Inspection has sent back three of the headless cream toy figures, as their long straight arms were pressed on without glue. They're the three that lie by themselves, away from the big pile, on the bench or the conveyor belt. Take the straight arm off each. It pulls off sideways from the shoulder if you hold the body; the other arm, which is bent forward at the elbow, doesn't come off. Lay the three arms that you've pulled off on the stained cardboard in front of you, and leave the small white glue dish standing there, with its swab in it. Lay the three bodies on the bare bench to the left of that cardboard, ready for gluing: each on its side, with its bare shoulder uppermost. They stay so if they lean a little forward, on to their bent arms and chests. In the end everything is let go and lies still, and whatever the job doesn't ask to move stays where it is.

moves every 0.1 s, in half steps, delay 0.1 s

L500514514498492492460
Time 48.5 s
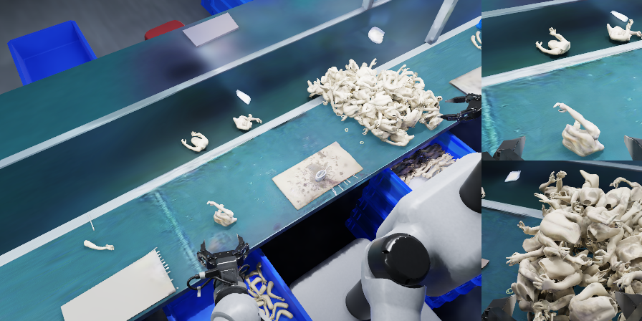C555 R669730463433557547558501582088e741702341 L480729346485556581598501518088e559695227

L501526529496484483460
L511536547495482478462e459478505
L509542553493478474481e443442504
L515554552489478472492
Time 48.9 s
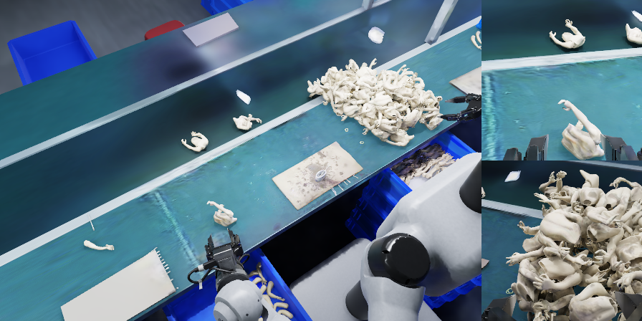C555 R669730463433557547558501582088e741702341 L478734353481560577594489532044e553693228

L514554549489478472500
L513552551491478473500e420454526
L511552550490478475500
L511552550491476473500
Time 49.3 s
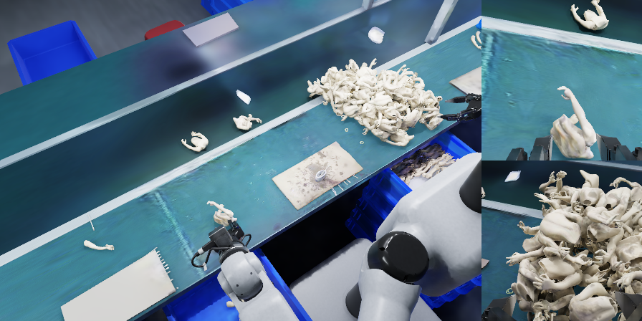C555 R669730463433557547558501582088e741702341 L479744363480569569582473550039e538683232

L511546550493478474500e416468547
L506526532495488485500e444464533
L502524523493490489500
L499526525495486485500
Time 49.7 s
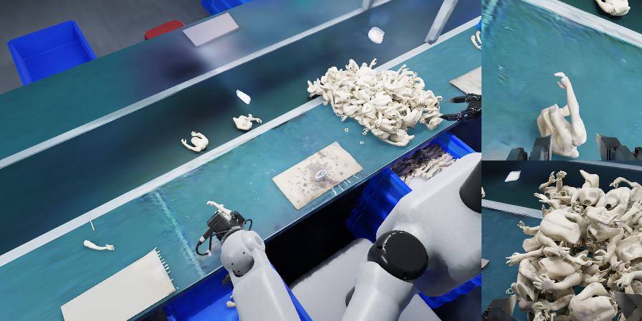C555 R669730463433557547558501582088e741702341 L481752371482575563569464563039e524678239

L501522529497488486500
L500522519496490491500
L501512510499496494500
L502512508499496494500
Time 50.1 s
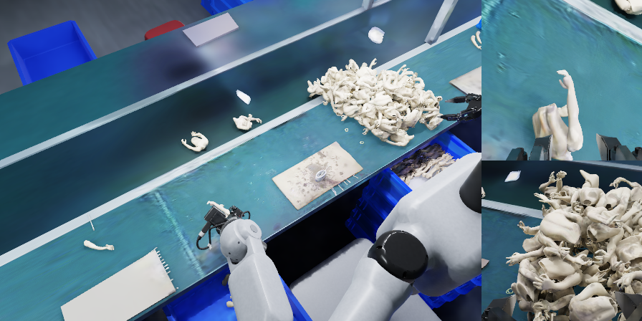C555 R669730463433557547558501582088e741702341 L481756376483578560561460569039e517678245

L501512510497494493500
L503512511497494493500
L499510509498494496500
L500510507498496496500
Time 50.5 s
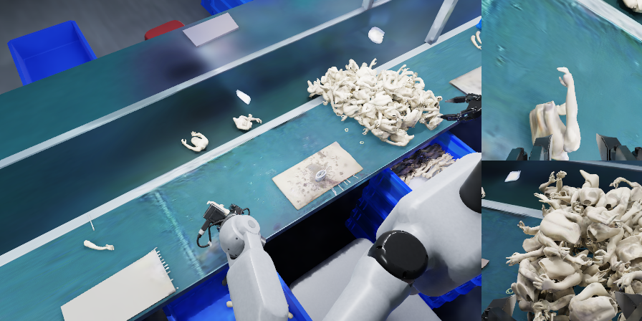C555 R669730463433557547558501582088e741702341 L481757378484580558557459572039e514678248

L503510507499498494500
L499508506500496496500
L499510506499496497500
L501508503
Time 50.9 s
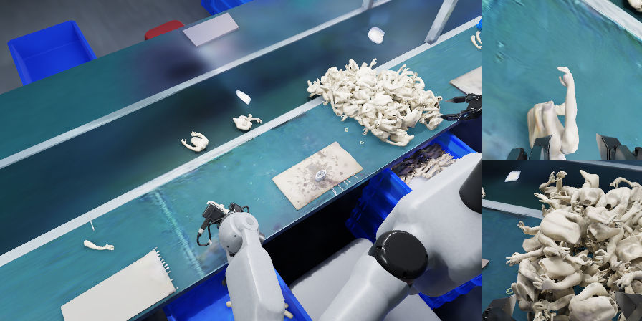C555 R669730463433557547558501582088e741702341 L481759379485580558554458573039e512678249

L502504501
hold
hold
L485510517497500498500
L468518532
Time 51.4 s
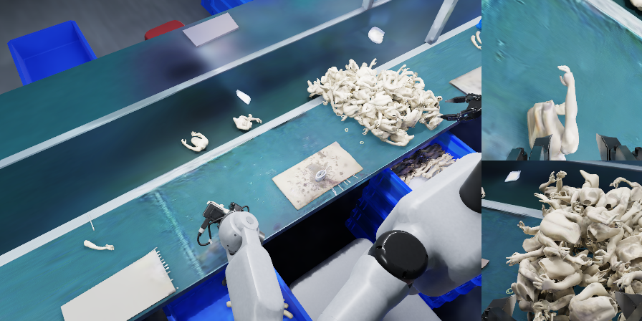C555 R669730463433557547558501582088e741702341 L481760380485581557553458574039e510678251

L461520537496500500500
L465520530494498499500
L475514522
L486518515
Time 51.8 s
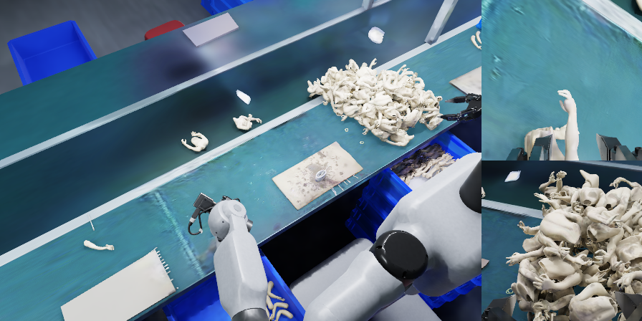C555 R669730463433557547558501582088e741702341 L474763387486583555553460575039e503678260

L493522512
L498522511
L497516508
L499514506
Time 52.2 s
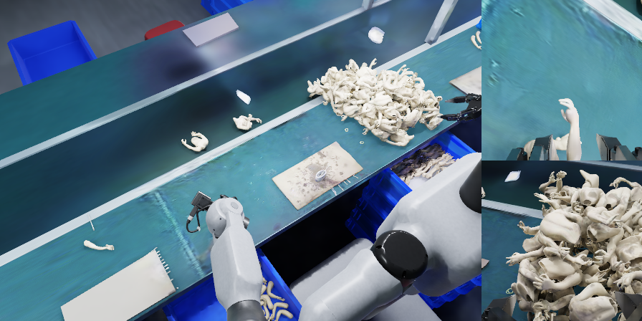C555 R669730463433557547558501582088e741702341 L473766389486583554552460575039e501678263

L497512508
L499512506
L497510505
L498508503
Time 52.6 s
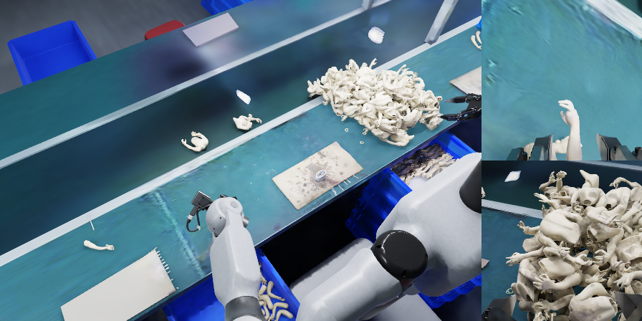C555 R669730463433557547558501582088e741702341 L473769391486583554552460575039e499678265

L500508504
L500510504
L499508502
hold
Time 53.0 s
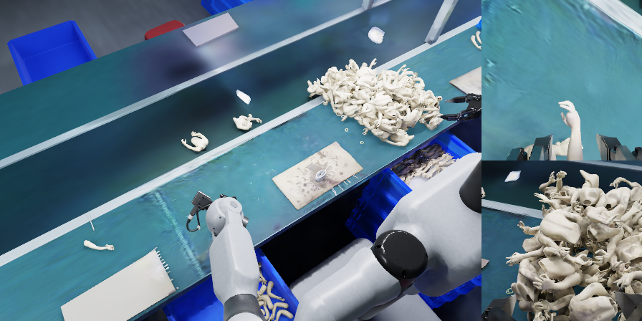C555 R669730463433557547558501582088e741702341 L472770391486583554552460575039e499678266

hold
hold
hold
L499500502500502500461
L500500500500502500461
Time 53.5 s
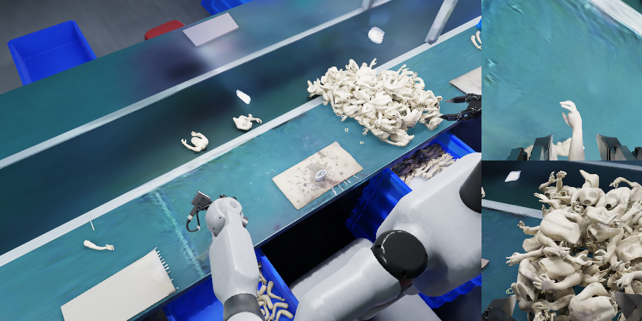C555 R669730463433557547558501582088e741702341 L472770391486583554552460575033e499678267

L500500500500500500474
L502500501500500500490
L502500501500500500490
L503500499500500500490
L502482501
L500464500
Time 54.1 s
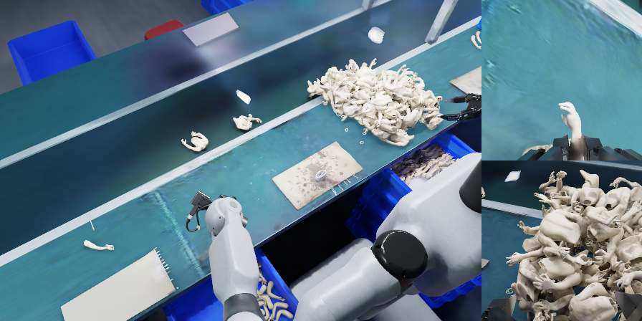C555 R669730463433557547558501582088e741702341 L472770391486583554552460575011e499678266

L498436503
L497418505
L496442507
L496474507
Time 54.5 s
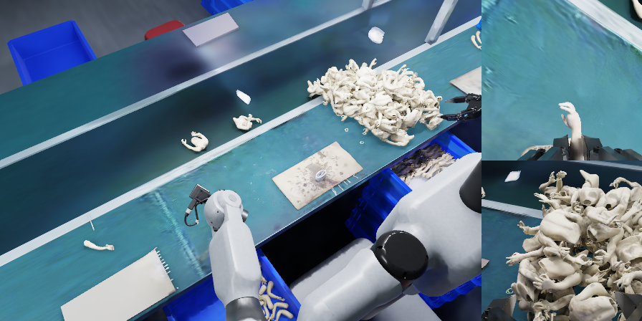C555 R669730463433557547558501582088e741702341 L473760391486583553552460575011e500678264

L499496502
L499496502
L499496502
L499496502
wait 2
L521494520502496501490
L543490541504492505490
L561486553504494505490
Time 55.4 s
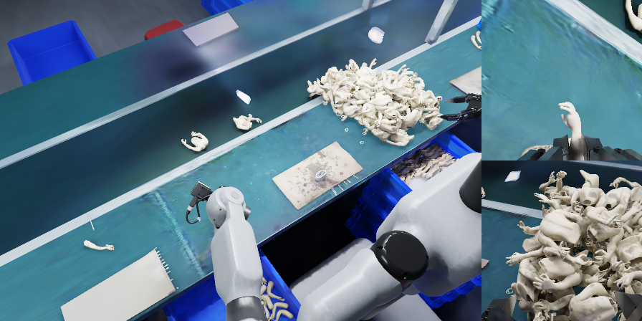C555 R669730463433557547558501582088e741702341 L474757393483582554550460577011e499678265

L563488551505494503490
L558488550505492503490
L561490550504492505490
L563488551504494505490
